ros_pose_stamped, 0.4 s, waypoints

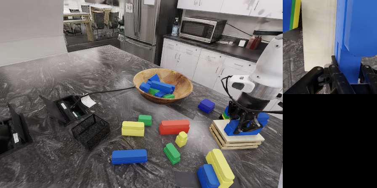R 265 69 93, 0 0 -100, -63 77 0, 32. Camera 386 580 496, 43 -69 -58, -83 -56 5
pose: {position: {x: 0.2651, y: 0.0688, z: 0.0933}, orientation: {x: 0.337, y: -0.941, z: 0.001, w: 0.001}}
gripper: {position: 0.0320}

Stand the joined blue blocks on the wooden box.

pose: {position: {x: 0.2650, y: 0.0686, z: 0.0845}, orientation: {x: 0.336, y: -0.942, z: 0.001, w: -0.002}}
gripper: {position: 0.0000}
